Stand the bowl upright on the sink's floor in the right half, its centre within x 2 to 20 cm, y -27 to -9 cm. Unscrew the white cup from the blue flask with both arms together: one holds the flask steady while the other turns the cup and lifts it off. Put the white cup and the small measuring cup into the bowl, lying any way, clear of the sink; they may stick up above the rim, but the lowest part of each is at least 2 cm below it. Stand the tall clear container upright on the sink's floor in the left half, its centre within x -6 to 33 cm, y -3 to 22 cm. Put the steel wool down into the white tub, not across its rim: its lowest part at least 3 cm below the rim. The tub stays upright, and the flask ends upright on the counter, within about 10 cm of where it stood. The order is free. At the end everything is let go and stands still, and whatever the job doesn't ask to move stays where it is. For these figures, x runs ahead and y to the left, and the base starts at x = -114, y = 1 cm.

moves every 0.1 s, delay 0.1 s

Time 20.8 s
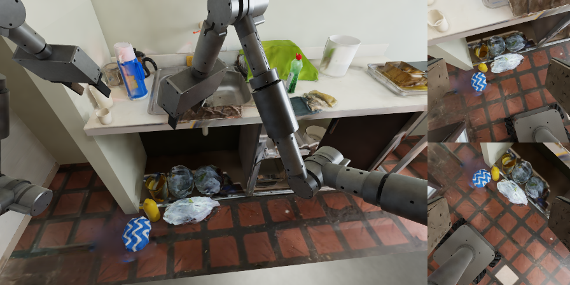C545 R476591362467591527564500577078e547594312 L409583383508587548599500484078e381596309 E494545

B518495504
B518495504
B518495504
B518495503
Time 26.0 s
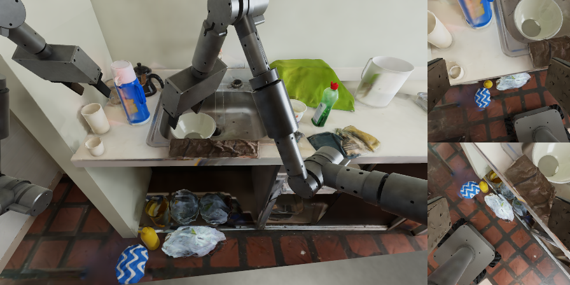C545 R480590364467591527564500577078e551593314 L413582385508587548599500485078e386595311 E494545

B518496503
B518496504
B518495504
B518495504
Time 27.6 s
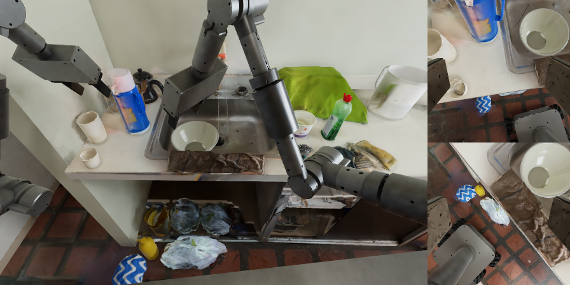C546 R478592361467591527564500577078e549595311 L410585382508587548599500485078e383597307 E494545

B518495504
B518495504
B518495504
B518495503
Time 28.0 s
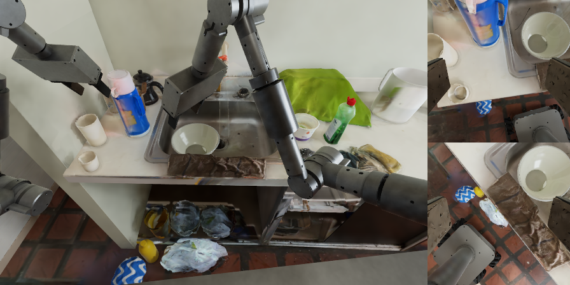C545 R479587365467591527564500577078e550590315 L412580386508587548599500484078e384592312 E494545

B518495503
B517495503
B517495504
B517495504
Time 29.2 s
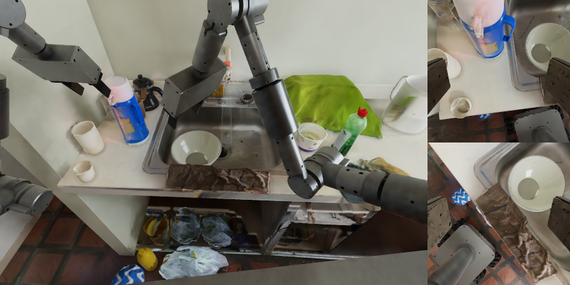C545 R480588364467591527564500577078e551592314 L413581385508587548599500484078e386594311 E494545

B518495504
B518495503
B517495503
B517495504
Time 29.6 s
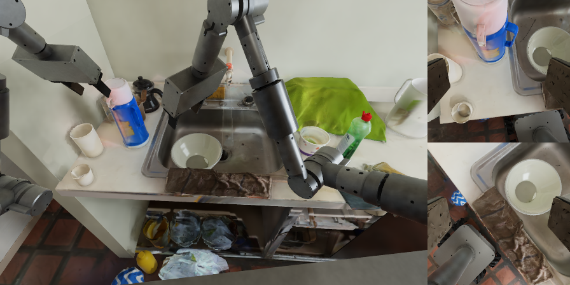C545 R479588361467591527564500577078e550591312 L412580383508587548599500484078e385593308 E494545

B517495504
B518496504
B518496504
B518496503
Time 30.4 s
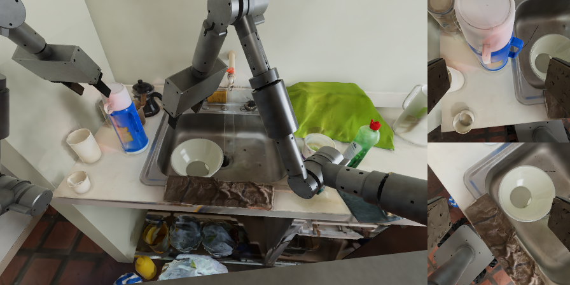C545 R479588362467591527564500577078e550592312 L412581383508587548599500485078e385594308 E494545

B518495504
B513496503
B508497501
hold
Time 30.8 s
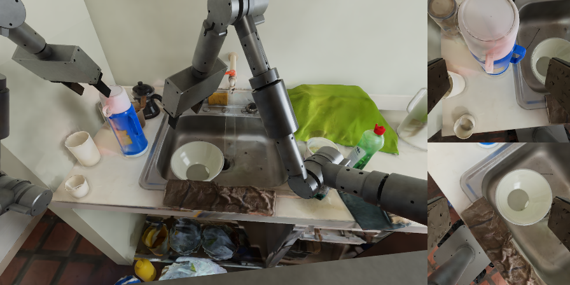C545 R480587363467591527564500576078e550590313 L413580385508587548599500483078e385592311 E494545

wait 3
R498500501e501500500
R494502504501498501500e502501500
R489504508503497503500e505504500
R484507510504497505500e506507498
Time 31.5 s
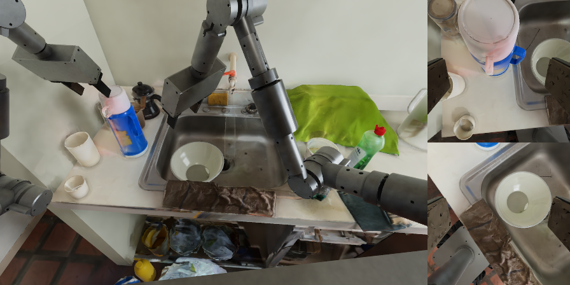C545 R478587364466590528563500577078e550591312 L413580385508587548599500483078e385592311 E494545

R480509513505496506500e507508498
R476511514506495507500e509509497
R473512515507495508500e510511497
R471513515507495508500e511512496
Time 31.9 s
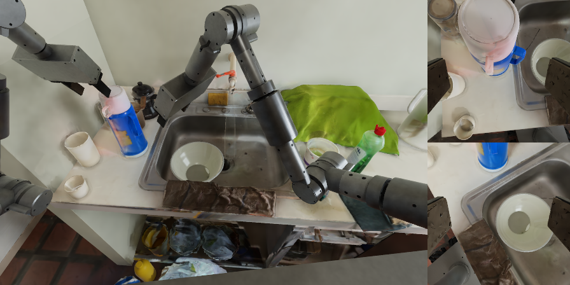C545 R468591370455583533558499581078e554595311 L413580385508587548599500483078e385592311 E494545

R470514514507495509500e512512495
R470514513507495511500e514514494
R471514512507496512500e515515493
R472514511507496512500e515515493
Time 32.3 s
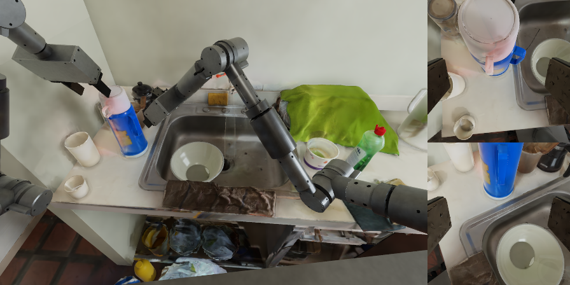C545 R455596377440570538552498585078e559600309 L413580385508587548599500483078e385592311 E494545

R474513510507496512500e515514492
R478513509507498513500e516514491
R481512508506499513500e516514491
R485512507506499512500e515512491
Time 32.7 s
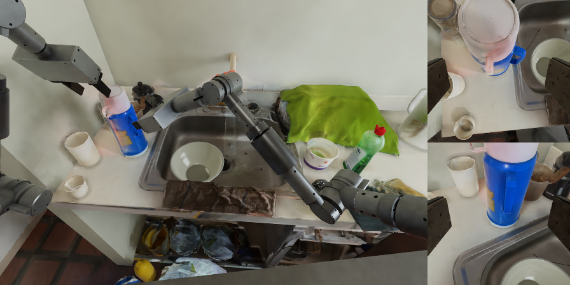C545 R444601381426553542548497587078e566607305 L413580385508587548599500483078e385592311 E494545

R489511507505500511500e514512491
R493511506504502511500e514511491
R497509506505502511500e514510490
R500509506504502509500e512509491
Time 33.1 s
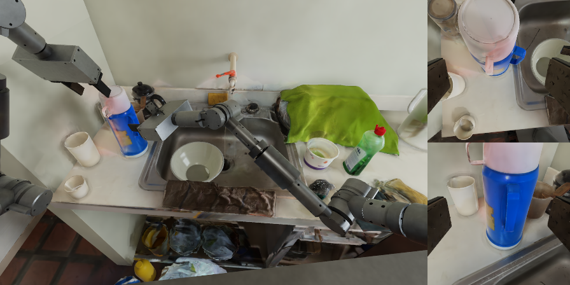C545 R439606384419535547549498587078e572612301 L413580385508587548599500483078e385592311 E494545

R502509505503503508500e510507492
R503507504503503507500e509506493
R503506503502502505500e507504495
R503504503501501503500e505503496
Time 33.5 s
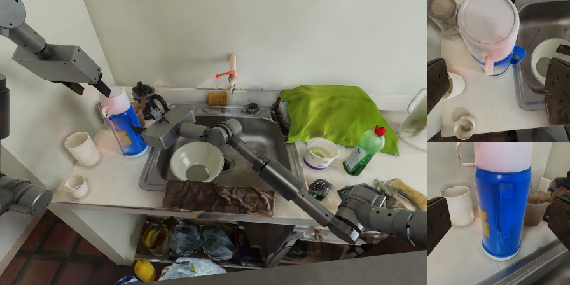C545 R440609386417522552553500585078e576615298 L413580385508587548599500483078e385592311 E494545

R502502502e502501498
Re501500499
hold
hold
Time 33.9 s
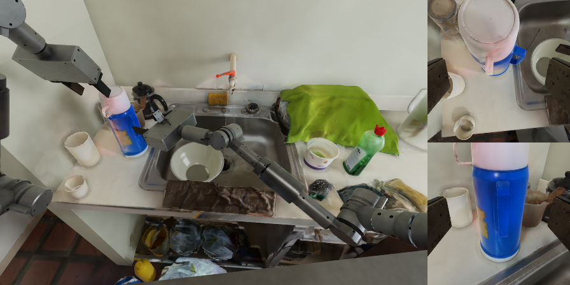C545 R440610387417521552553500585078e577616298 L413580385508587548599500483078e385592311 E494545

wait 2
R494503505500500501489 L498507503492500502488
R489507510501499501489 L496516506484500503488
R487509511500497500486 L496516506483501503484
R486507512500497500488 L496516506483501503486
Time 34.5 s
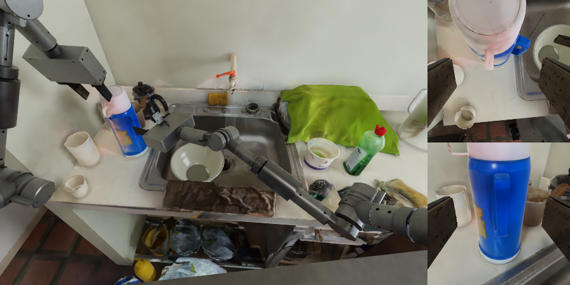C545 R438614389417521551552501585064e576614301 L412585386506594533599500483063e386588314 E494545

R486504511500498500490 L497517506484500502486
R486505510500499500492 L497518505486500502489
R487503509 L498518503489501502500
R489502506 L499516501493500501500
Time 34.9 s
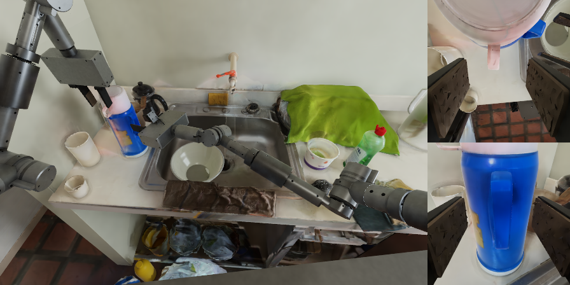C545 R432616394415521549550501586051e575608309 L411594388502599511598500482046e388581319 E494545

R490501505 L500513501495500501500
R495500502 L500507500
R497499502e493499497 L500505500
R495500503e492498496 L500507500498500500500
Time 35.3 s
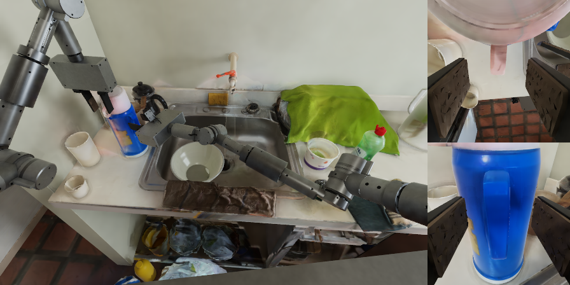C545 R429617396415521549550500587051e572605312 L410598388501600504598500482045e389581319 E494545

R495500501 L500507500
R497501501 L500506500
R497500502 L500505500499500500500
R497499502 L500503500
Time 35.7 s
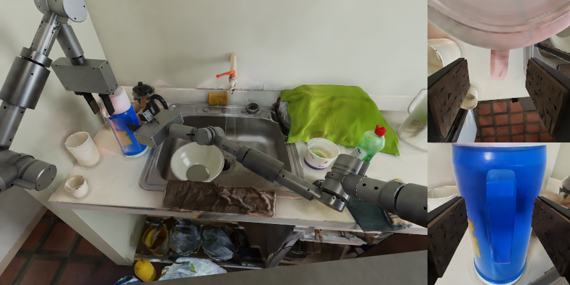C545 R427617397415521549550501587050e570605312 L410601389501600503598500483045e389581319 E494545

R498499501 L500503500499500501500
R497500501e494500496 L500504500498500501500
R497500501e493500495 L500504500
R498500499499500500460 L500502500500501500460
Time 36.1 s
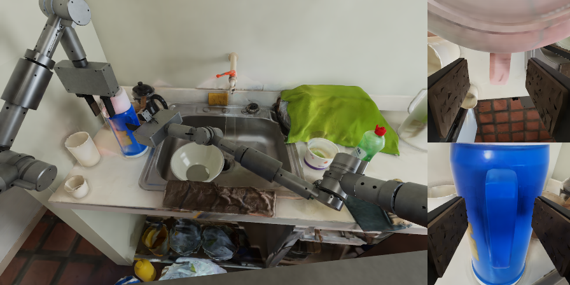C545 R426618397415521549550499587050e568604312 L410603388500600500599500483045e389581319 E494545

R500500500500500500460 L500500500500501500460
R500499500500500500470 L500499500500500500475
R499499500499500500482 L500499500500499500489
R500499500499500501483 L500499500500499500490
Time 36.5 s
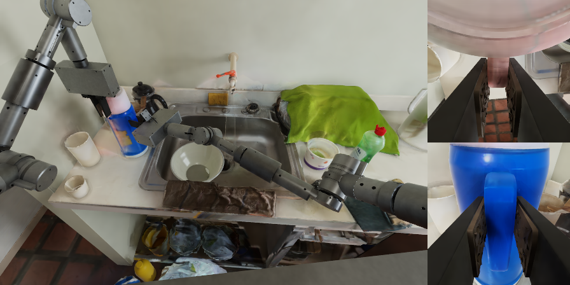C545 R426617398415521549550498587018e567604311 L410603388500600500598500481011e389581319 E494545

R500499500499500501483 L500499500500500500490
hold
hold
hold
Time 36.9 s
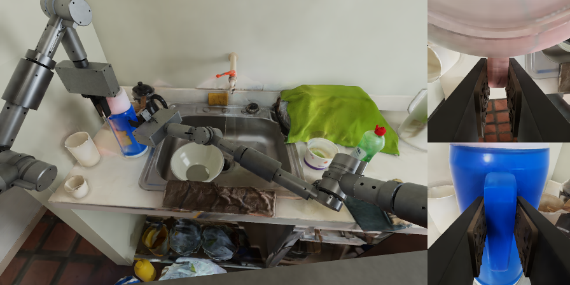C545 R426617398415521549550498587018e568604312 L410603388499600500598501481011e390581319 E494545

hold
L504500500500491500490
L509500499500483500490
L512499499500480500490
L511499500500480500490
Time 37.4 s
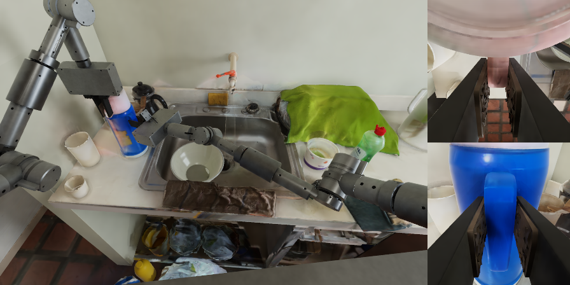C545 R426617398415520549550498587018e568604312 L413603388499600500600501501011e392582319 E494545

L511499501500481499490
L511499502500481499490
L511499503500480500490
L511499504500480500490
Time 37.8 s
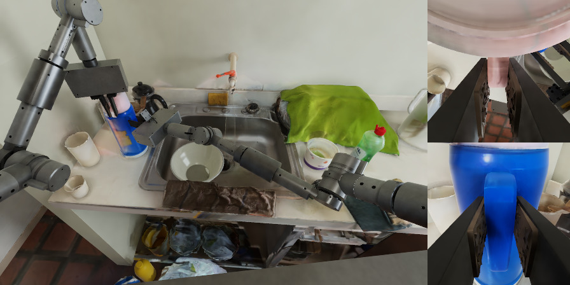C545 R426617398415520549549498587018e568604312 L417603389500600500596500527011e397582319 E494545

L511499504500481500490
L510499505500482500490
L509499506500482500490
L509499506500481500490
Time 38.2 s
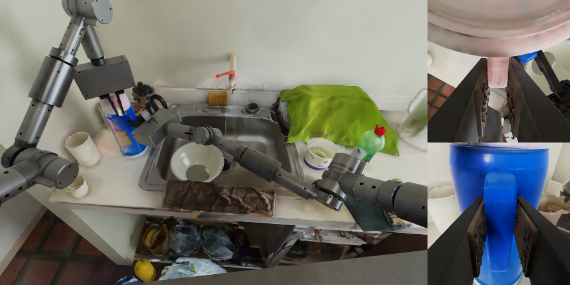C545 R426617398415521549549498587018e568604312 L422603391500600500584500554011e403580320 E494545

L509499507500481500490
L508499508500482500490
L508498508500482500490
L507499508500481500490
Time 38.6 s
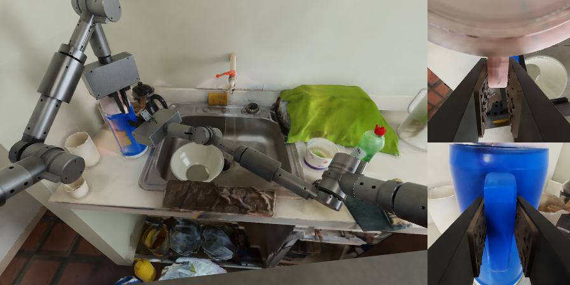C545 R426617397415521549549498587018e568604312 L425603394500600500564500576011e407578321 E494545

L506497508500483500490
L505496507500486500490
L503496506500489500490
L501497503500494500490
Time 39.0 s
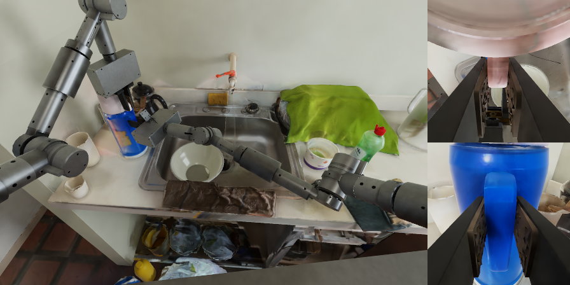C545 R425617397415521549549498587018e568604312 L428602398500600500542500591011e410575323 E494545

L501497503500495500490
L502497504500492500490
L502497504500491500490
L501497504500492500490
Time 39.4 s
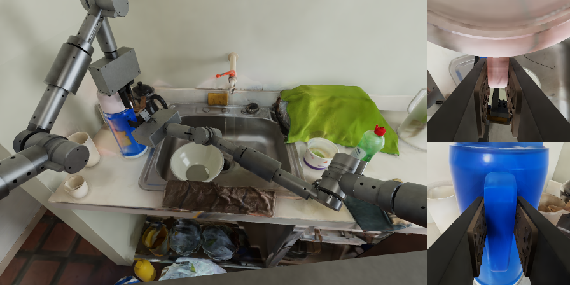C545 R425617397415521549549498587018e568604312 L428602399500600500534500594011e411573324 E494545

L501497503500494500490
L501498502500497500490
hold
hold
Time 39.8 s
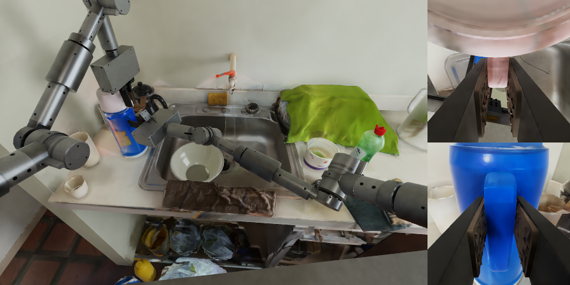C545 R425617397415521549549498587018e567604312 L428601400500600500527500596011e412571324 E494545

hold
L500486499
L500471499
L500471500
L501476501
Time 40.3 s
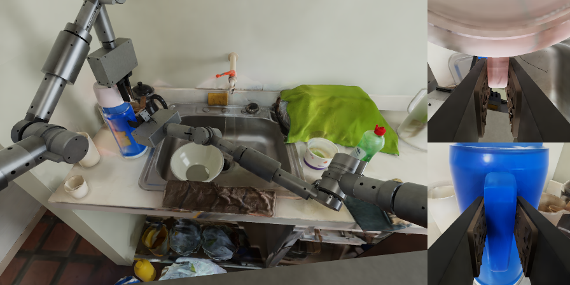C545 R425617397415521549549498587018e567604311 L428594400500600500527500596011e412568326 E494545

R500500499501500499535 L508486498501504500490
R500499500501500499535e496502493 L516494495501508500490
R500500500502499499521e495502493 L517496494501509500490
L520497493500510501490
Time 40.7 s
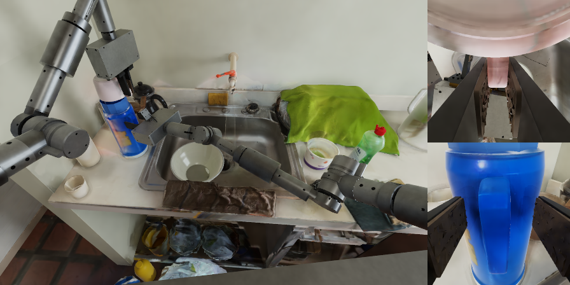C545 R425616397415520549550500587052e568605309 L433589398500600500534500594011e415565326 E494545

R514500493500501500500 L519499494500509501490
R527499487 L518500495501508500490
R532501486500502499500 L518501494501509500490
R521502493 L511500496500506500490
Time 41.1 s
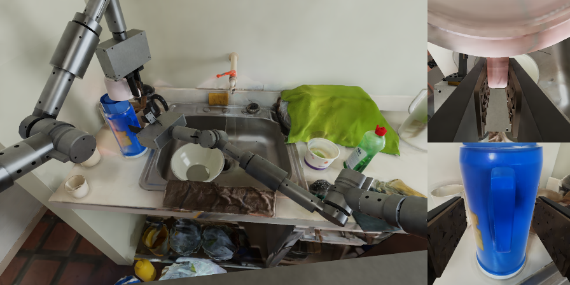C545 R432617393416521549551501586052e571610304 L440588396500600501545499589011e418566325 E494545

R523504496500504499500 L513503496500506500490
R530501492499506500500 L521505494501510500490
R535503491498507499500 L523506493501511501490
R522503495499504499500 L514504495500507501490
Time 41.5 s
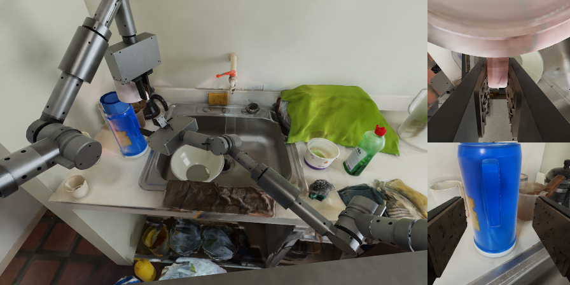C545 R443617389419522554556502583052e574617291 L447590393499600502555499584011e421568324 E494545

R523502497499506499505 L513509496500507500490
R533502496497510499505 L519515495500511500490
R537503495497511499500 L519518494500512500490
R524505498498507499500e501504475 L513511495501508500490
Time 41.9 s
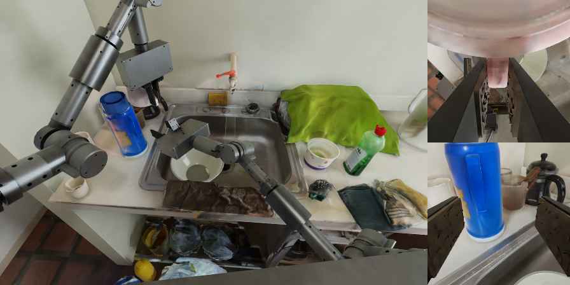C545 R454617386426524563565505576056e573621276 L455595391499600502566499575011e424571322 E494545

R524505498498507499500e502503478 L510516496501508501490
R535504497498510498500 L512525496500511501490
R538504495496511499500 L513528495500512500490
R526505498497507499500 L508518496500507500490
